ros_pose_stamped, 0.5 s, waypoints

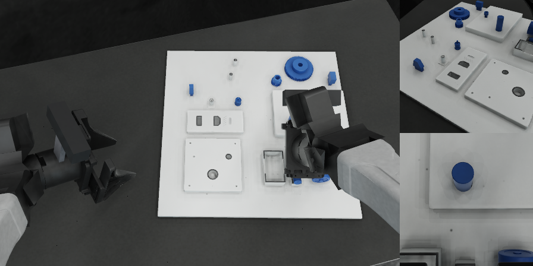R 385 -241 29, 42 -13 -90, -28 -96 1, 11. L 471 76 90, 25 -88 -41, -96 -28 1, 73. Camera 169 6 763, 42 -11 -90, -27 -96 -1
right_pose: {position: {x: 0.3854, y: -0.2412, z: 0.0295}, orientation: {x: 0.965, y: -0.136, z: 0.220, w: 0.034}}
right_gripper: {position: 0.0114}
left_pose: {position: {x: 0.4711, y: 0.0758, z: 0.0896}, orientation: {x: 0.673, y: -0.502, z: 0.432, w: 0.329}}
left_gripper: {position: 0.0732}

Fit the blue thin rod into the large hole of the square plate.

right_pose: {position: {x: 0.3904, y: -0.2431, z: 0.0297}, orientation: {x: 0.950, y: -0.138, z: 0.277, w: 0.037}}
right_gripper: {position: 0.0000}
left_pose: {position: {x: 0.4710, y: 0.0758, z: 0.0896}, orientation: {x: 0.673, y: -0.502, z: 0.432, w: 0.330}}
